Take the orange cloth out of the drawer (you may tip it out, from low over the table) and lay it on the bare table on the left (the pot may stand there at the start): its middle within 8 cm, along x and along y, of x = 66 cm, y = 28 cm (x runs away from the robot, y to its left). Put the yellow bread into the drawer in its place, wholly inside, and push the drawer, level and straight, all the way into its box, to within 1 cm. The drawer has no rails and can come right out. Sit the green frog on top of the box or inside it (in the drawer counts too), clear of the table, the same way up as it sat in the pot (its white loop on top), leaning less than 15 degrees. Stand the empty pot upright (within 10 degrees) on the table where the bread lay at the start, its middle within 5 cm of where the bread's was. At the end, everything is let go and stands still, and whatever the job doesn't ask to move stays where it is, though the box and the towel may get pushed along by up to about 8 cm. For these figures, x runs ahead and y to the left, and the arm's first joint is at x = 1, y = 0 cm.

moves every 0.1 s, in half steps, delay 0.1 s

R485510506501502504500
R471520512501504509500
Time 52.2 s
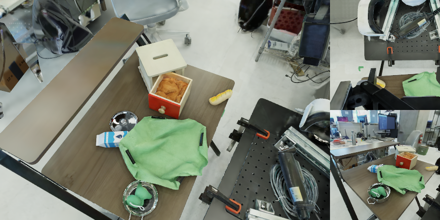C556 R560567322535594503450521416089e639502262

R432544526503510522500
R401566537505516531500
R380584545504522539500
R372592551503524541500
R369594552503524543500
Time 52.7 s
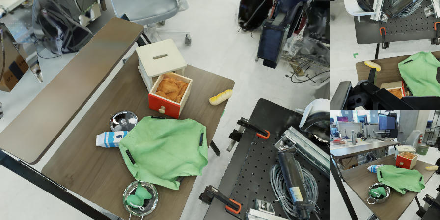C556 R546576327520598505443516419089e636501264

R369592554505522544500
R383582550506520540500
R397572544505518535500
R426552533504514527500
R448536525502512520500
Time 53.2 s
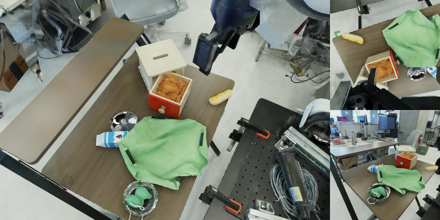C556 R522592336495599509432503426089e627500271

R472518516500508513500
R486508510499506508500
R496502505498504506500
R499500504499504504500
R499500504499504504500
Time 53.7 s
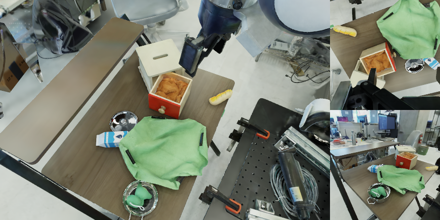C556 R518595338492599510431501428089e624499273

R499500504499504504500
hold
hold
hold
hold
hold
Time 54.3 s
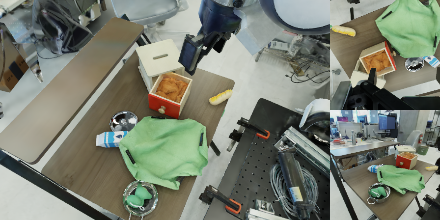C556 R518595339490599509430500429089e624499272

hold
hold
hold
hold
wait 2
R502498501500500500460
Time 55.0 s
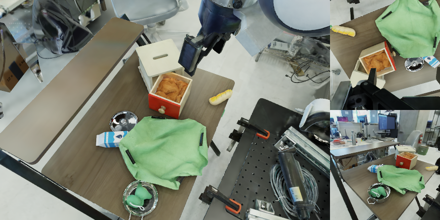C556 R518595338490599509430500429089e624499272

R502498501500500500460
R500498500500500500460
R500498500500500500460
R493512502503508503460
R484526503504518506471
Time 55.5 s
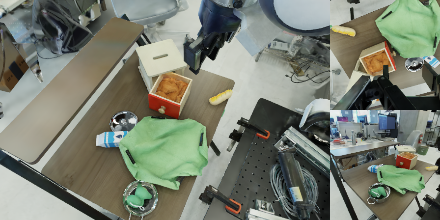C556 R518595339490599510429500429044e623499273

R466562508511538512481
R449594515517554514492
R436622521523566514500
R431630524523568512500
R441606519518552510500
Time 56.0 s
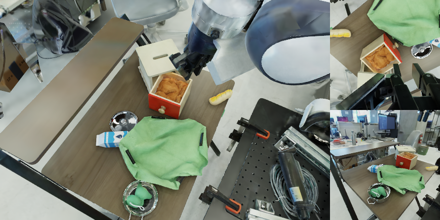C556 R510608340486596524410498456025e617500275

R441598520516548508500
R451572522513538506500
R443574526517544506500
R444562524515536505500
R434580527520544504500
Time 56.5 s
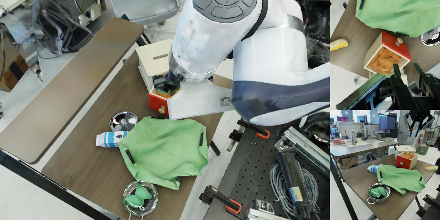C556 R504622341490593535402496481025e605502283

R444568524515534501500
R434590527521548501500
R431614532526558498500
R427640537531568495500
R437650538530562493500
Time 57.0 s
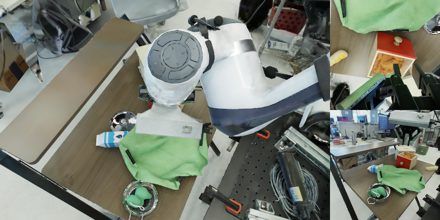C556 R497635343499589546401494510025e591508293

R450650543528554492500
R465620543524540491500
R476588542521526492500
R479548537516514495500
R482522530514506496500
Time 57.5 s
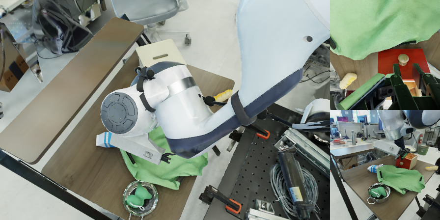C556 R493658346517584552408494540025e571523301

R486506525512502496500
R489500522513498494500
R492502518513498494500
R495506515511498493500
R494508511508498494500
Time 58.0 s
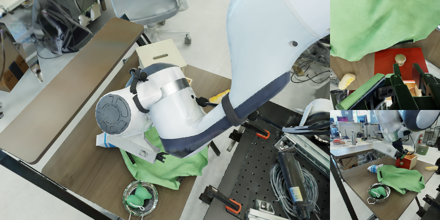C556 R491658348519582554409494541025e568525301

R495508509505498497500
R496506507
R498502506
hold
R502496501
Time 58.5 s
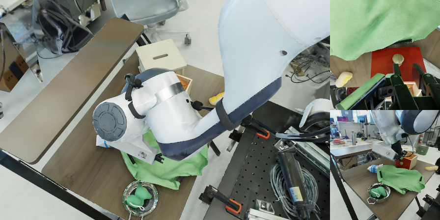C556 R491659349519580556408494540025e566527301

R503496499
R503498497
R503498497
R503498497
R503498497
R503498497
R503498497
R507508504500500500525
R510518514501500498525
R517540531501500498523
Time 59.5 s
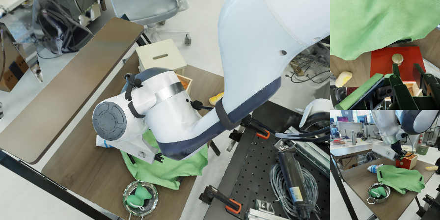C556 R491659350519580557408494540038e566528301

R521562545503500499513
R522574549
R514578547
R505566535
R497552528
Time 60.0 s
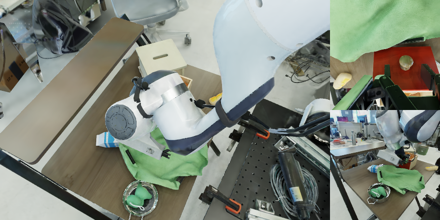C556 R496668357521578558408495540051e564531303

R487534519
R486524512
R483518507
R485516508
R485516506
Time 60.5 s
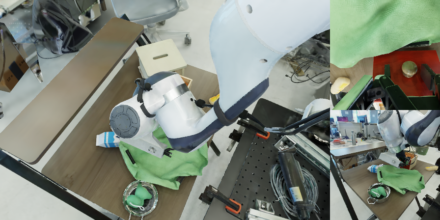C556 R497671359521578558408495540051e563533305

R487516506
R490516505
R494512506
R497506503
hold
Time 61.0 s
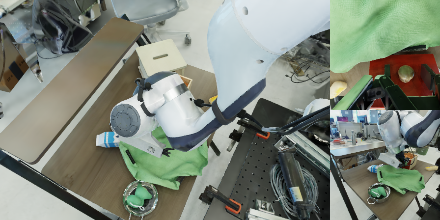C556 R495673359520579557408494540051e562534306

hold
R501496498
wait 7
R501496498501500498460
R503496497501500498460
R503496497501500498460
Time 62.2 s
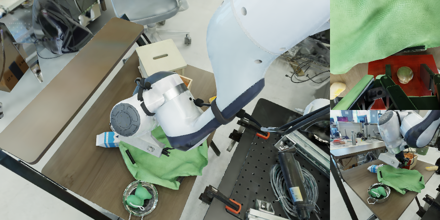C556 R495673360520580557408494540038e562535306

R503496497501500498463
R503496499501500498473
R503496499501500498477
R517496493501498498477
R531496489500494500477
R551496481498490499490
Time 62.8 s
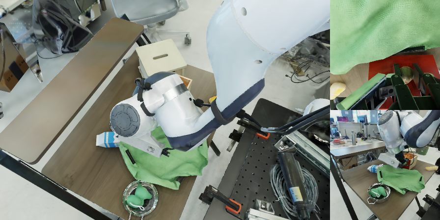C556 R495673359520579558408494539024e563534306

R565496475497488501490
R576494472497488503490
R583492472496486505490
R569456476496490505490
R554420478497494503490
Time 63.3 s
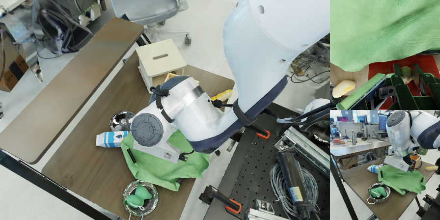C556 R504673355516579559405495532024e567529304

R521382467490502505490
R499358453483506507490
R471354427468512508490
R456360410460516508490
R439380398453516510490
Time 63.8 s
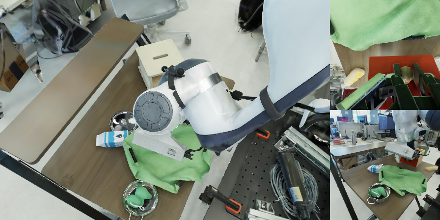C556 R502652344513587548407494536024e578516298

R424400393448516510490
R403428392447512514490
R388450394446510516490
R375470394445508520490
R366484395445506520490
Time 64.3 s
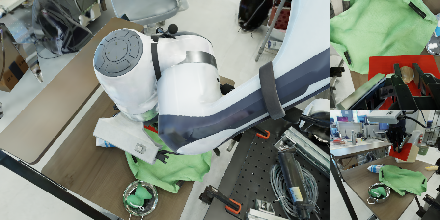C556 R486638322506598518410497544024e582512294

R358494394444506522490
R352500394444506524490
R345500394443506527490
R341498395442506529490
R340496397443506532490
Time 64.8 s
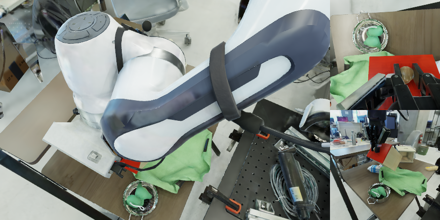C556 R466636302494599490412500547024e576518298

R338494396443508532490
R338492396441508531490
R336492396441508531490
R359500424433508537490
R382510455426510541490
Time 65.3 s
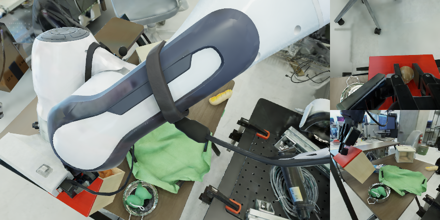C556 R440634277476587457412500548024e567532307

R428526508420510545490
R464536551417510547490
R485532573425510543490
R495524574432510539490
R497512560445510532490
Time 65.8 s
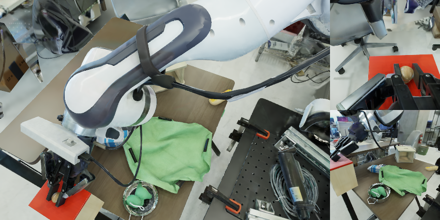C556 R436642281459554427413500549024e567551327

R498502544451506528490
R498496537456506524490
R500494540459506522490
R497494541462506519490
R497494541465506518490
